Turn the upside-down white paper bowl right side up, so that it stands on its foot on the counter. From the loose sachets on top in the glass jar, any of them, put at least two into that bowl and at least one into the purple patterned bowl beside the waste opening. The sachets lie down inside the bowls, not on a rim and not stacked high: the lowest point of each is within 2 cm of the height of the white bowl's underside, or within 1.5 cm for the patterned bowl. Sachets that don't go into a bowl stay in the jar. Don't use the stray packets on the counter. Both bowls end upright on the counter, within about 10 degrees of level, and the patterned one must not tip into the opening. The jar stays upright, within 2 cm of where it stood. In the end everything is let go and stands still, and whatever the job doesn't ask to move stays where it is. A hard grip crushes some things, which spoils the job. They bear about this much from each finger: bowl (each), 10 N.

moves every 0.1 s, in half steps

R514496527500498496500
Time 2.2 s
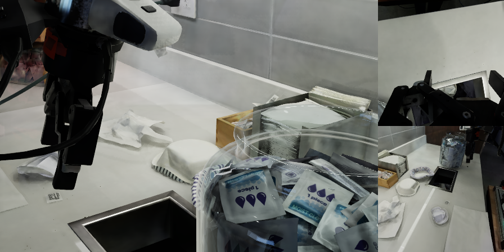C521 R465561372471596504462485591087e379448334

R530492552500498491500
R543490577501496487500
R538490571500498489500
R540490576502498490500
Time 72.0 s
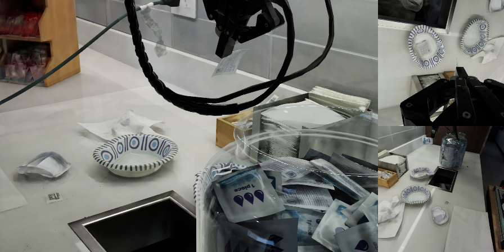C521 R513535410484589542433459561001e410455350

R475532572498506510499
R480524555497504508499
R473526553497504508499
R466530552497504508499
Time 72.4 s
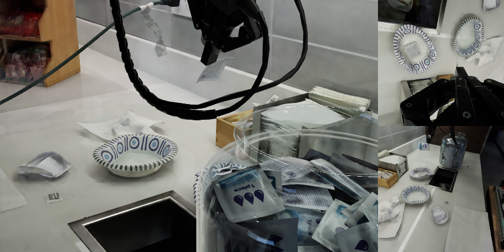C521 R509540419481589542434457562001e411455352

R457534556498506510499
R466528546497506508499
R461528546497506508499
R458530549495506509499
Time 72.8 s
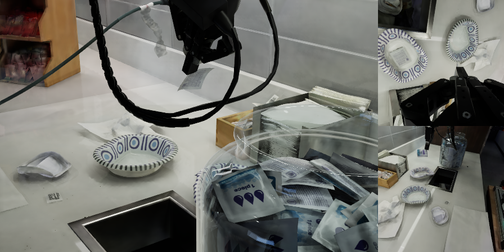C521 R502545426477588541436455562001e410456353

R450536555496504511499
R461528546497504508499
R459530546497504508499
R458532549497506508499
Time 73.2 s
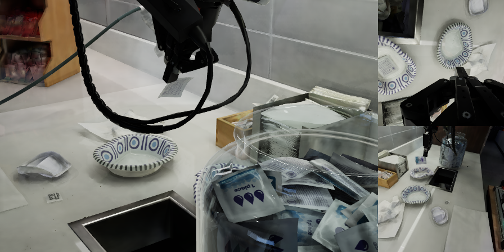C521 R495551433474588540438453562001e410456355

R453536556496506511499
R464528547497506508499
R462532548497504508499
R461536550496504511499
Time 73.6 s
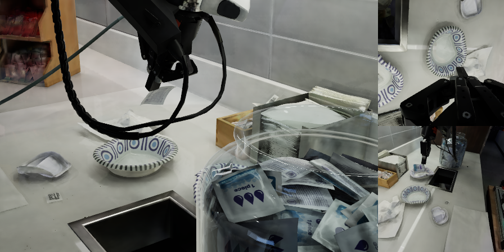C521 R486557441470587539440451563001e409456358

R454542555496504511499
R467532545497504508499
R474542544498504505499
R479550542498506505499
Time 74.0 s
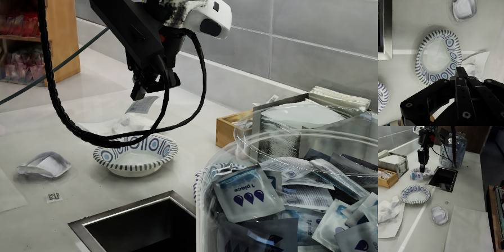C521 R480562447467586538441449563001e410457360

R479558542498506505499
R484546533498504505499
R491544528
R497536523
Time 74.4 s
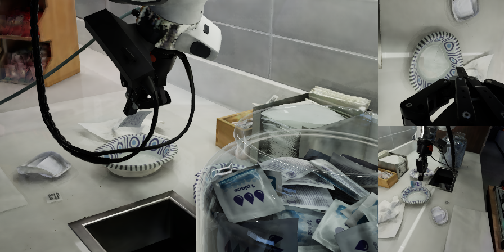C521 R476571452465586538443448564001e413459363

R501532522
R500530520
R500526520503502501499
R501520517
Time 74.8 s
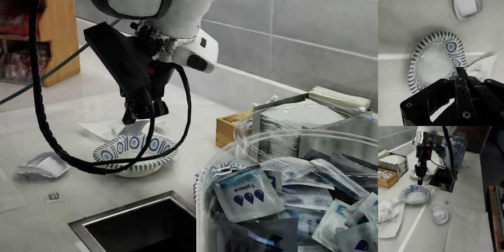C521 R475576453465586539444448565001e414461365

R503518516
R504516514
R502516514
R502514514
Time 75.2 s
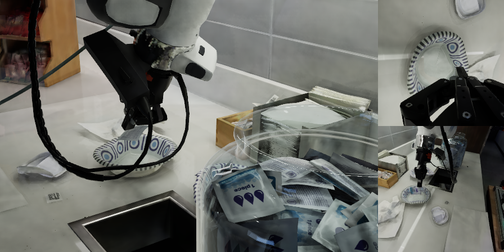C521 R475578455465585539445448565001e415462366

R503510512
R505504511
R506500508
R506498508
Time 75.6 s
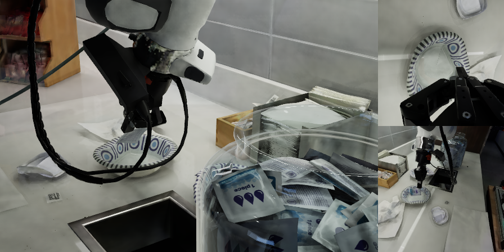C521 R474580455465585539445448565001e416462367

R506498508
R506498508
R506498508
R507498506
R509498505
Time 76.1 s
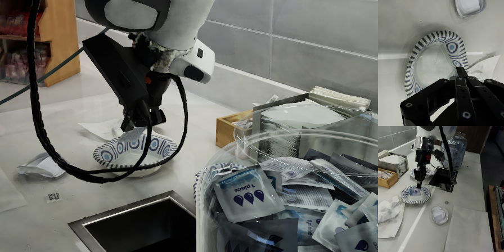C521 R474580456465585540444447564001e415462367

R508500503
R505500502
hold
hold
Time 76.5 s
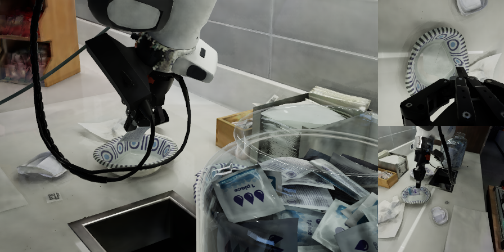C521 R476580456466585540444448564001e416462367

hold
hold
R497498497
R497498497
R497498497
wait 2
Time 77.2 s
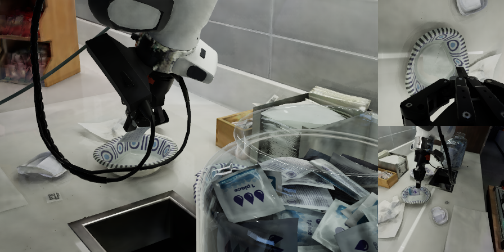C521 R475580456466585540444447564001e416463368

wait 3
R501510497
R501520497
R502528495
R502526495
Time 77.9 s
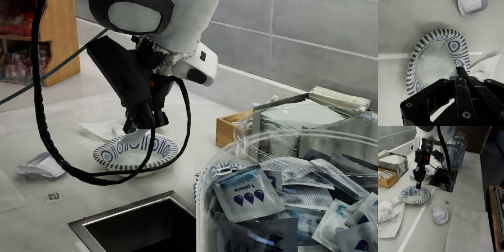C521 R475581456465585540444447564001e416463368

R503528497
R504526498
R505526498
R507528497
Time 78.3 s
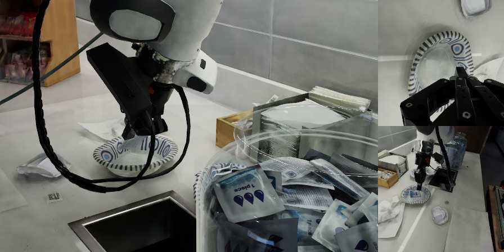C521 R475583456464585539445447564001e417464368

R507530497
R508524499
R508520499
R508514499
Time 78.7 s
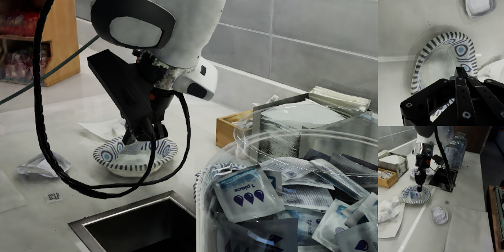C521 R475586455463584539445446564001e418465369

R508510499500504496521
R508508499500504496521
R506508499500502496520
R504508498499502498510
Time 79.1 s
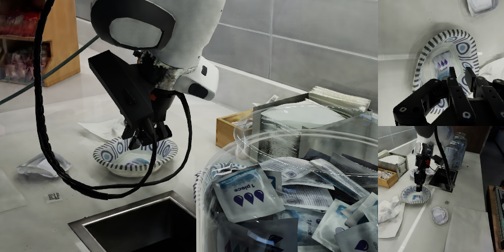C521 R476586455465585540445447564021e418465369

R499508498
R499506498
hold
hold
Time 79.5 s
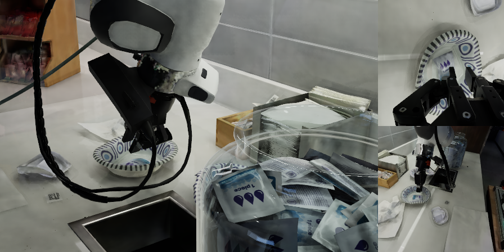C521 R476588455465585539445448565022e419465369

hold
hold
hold
hold
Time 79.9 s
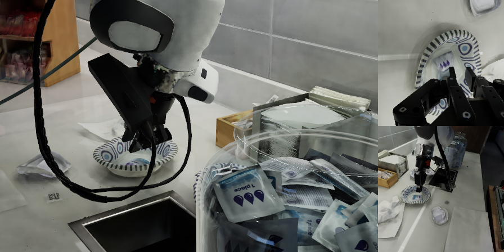C521 R476587455465585540445447565022e418465369

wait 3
R509456490
R515414480
R529390452498508501500
R537380426495518502500
R539400406491524504500
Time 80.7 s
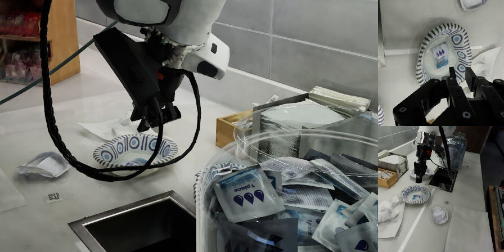C521 R482574451468584543448446566022e415461364

R531424397489528505500
R523446398488528508500
R517456401488530508500
R518456402488530508500
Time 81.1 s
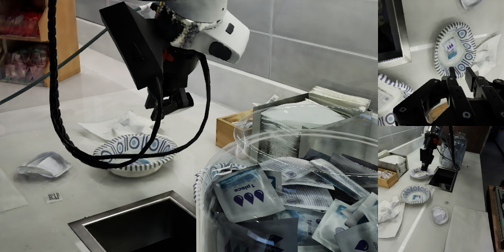C521 R489566438474585546459447574022e411457357

R518456402488530508500
R518452402488530508495
R519452404489530509495
R519452404489530509495
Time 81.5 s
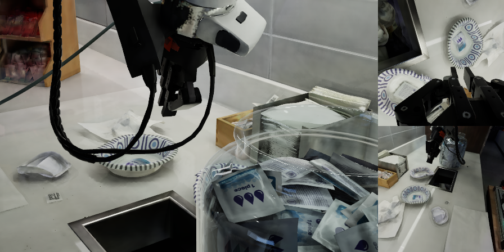C521 R495560426479586547472448581017e407454352

R520452406489530509500
R520452406489530509500
R520452406489530509500
R520452406489530509500
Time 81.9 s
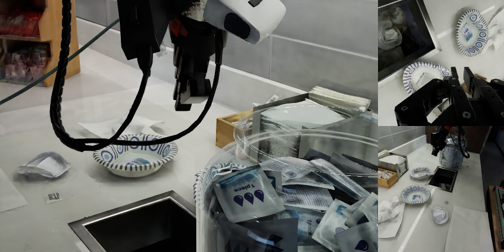C521 R500554415484586548484450585017e404452348

R520452406489530509500
R520454408489530509500
R521454410489530509500
R523454409489530509500
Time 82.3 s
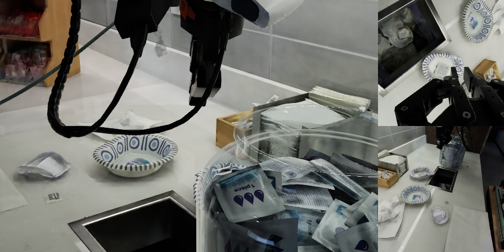C521 R506548401490587547500452588017e401451344

R524452411491530509500
R526448412491530509500
R528446411491530509500
R529446413490530511500
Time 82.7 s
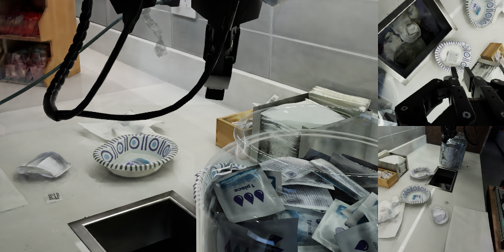C521 R511541388496588547514454588017e398450341

R533438402490534511500
R539430391488540512500
R539436391488540512500
R536444394490538511500
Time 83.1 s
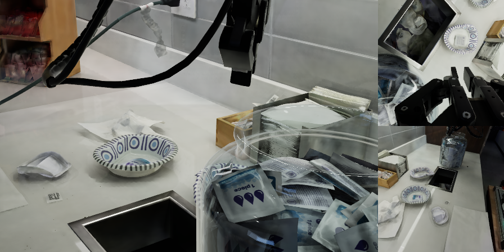C521 R517534375501589545529457586017e397450339

R529456408490532511500
R527476409490532511500
R527492409490532511500
R529504413490530511500
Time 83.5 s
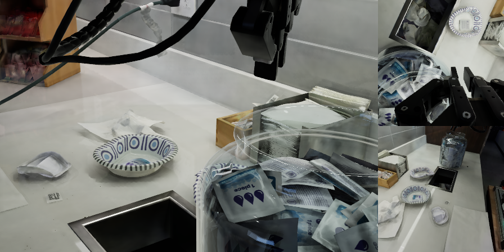C521 R522528361507590542545459580017e398450338

R523508433491522510500
R522514442491520510500
R522514451491518509500
R522514451491516509500
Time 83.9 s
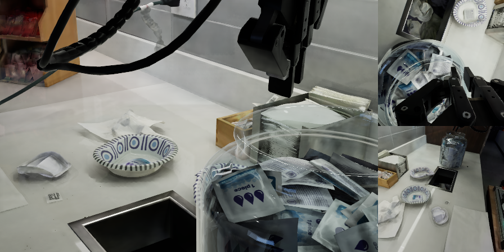C521 R524530353509591541552461576017e399451337

R521512454490514507500
R521510458492514506500
R519508463492512506500
R518508466492512506500
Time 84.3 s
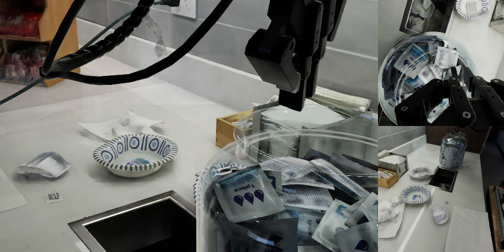C521 R526532349509591539557463574017e401451337

R517506469491510504500
R517506469491510504500
R515506469493510503500
R512504473494508505500
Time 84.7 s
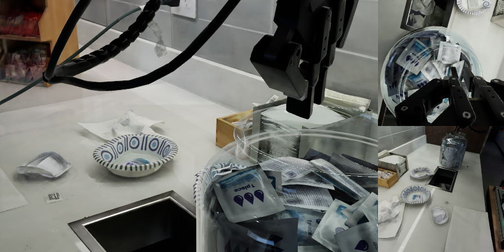C521 R527532347510592538559463572017e402451337

R510504478494506505500
R510502483494506505500
R510500487494504505500
R508500488494504505500
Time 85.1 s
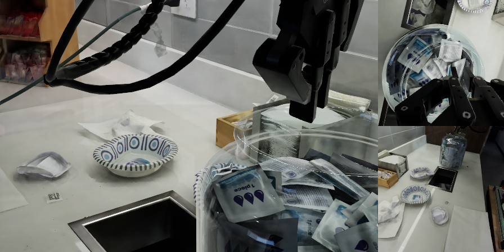C521 R528533346511592538559463572017e402451337

R508500488494504505500
R504500489495504504500
R501500493
hold
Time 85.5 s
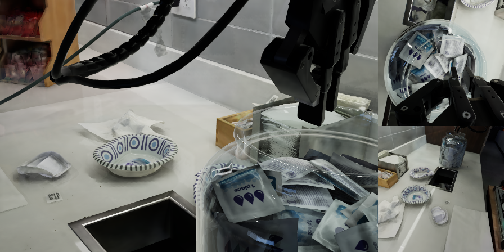C521 R529533344510593536562466571017e404452337

R496500502
R495500504
R497500503
hold
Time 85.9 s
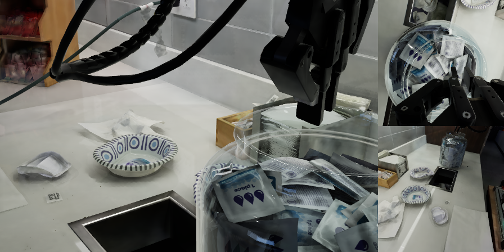C521 R529533344509593535562467571017e404452337

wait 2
R501522508511496500500
R507542516520492500500
R508542518520492500500
R513550518524492500500
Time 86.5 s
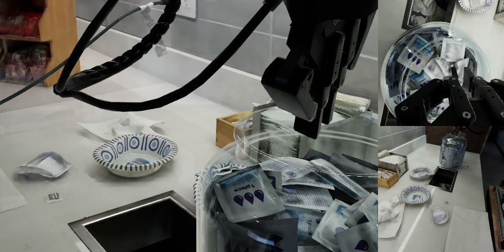C521 R529536345508592539561465571017e406453338

R514548518525492498500
R516540517525492498500
R515534513521492497500
R515528513518494496500
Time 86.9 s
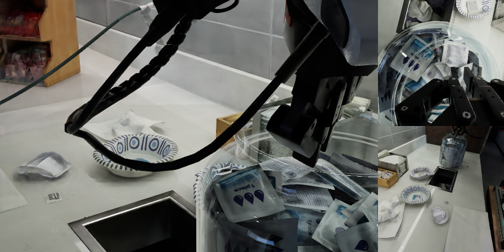C521 R530544348504588548560460569017e412455339

R515520513515494495500
R515514513515496494500
R514512511513496494500
R512512512511498495500
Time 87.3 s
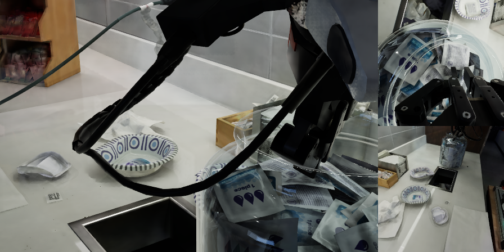C521 R530547349504586550559458569017e414456339

R512512512508498494500
R512512512508498494500
R512508512508498494500
R509508511508498494500
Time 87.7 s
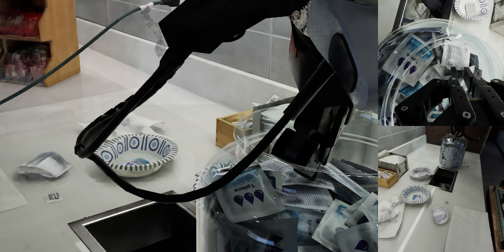C521 R530548349503586551559457568017e415456339

R509508511506498495483
R509506509506498495483
R509506509506498495485
R507510506506498495494
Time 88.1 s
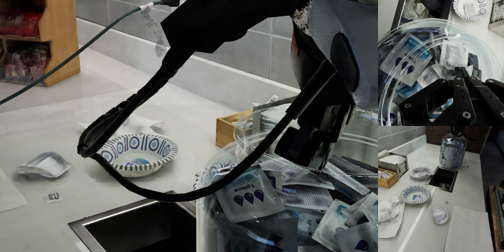C521 R531548350504586552559456568005e415456339

R507510506505500496495
R505508506
R505508506
R505508506
R507508506
R507508506
R507508506
R505508506
R505508506
R507508506
R505508506
R505508506
R507508506
R507508506
R505508506
R503488497
R501470487498502496497
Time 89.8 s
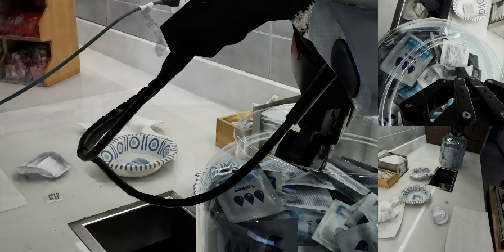C521 R531548350504585553558455568003e415456339

R494442476484506494497
R487414466471510493497
R485380465466512493497
R482358475468512492497
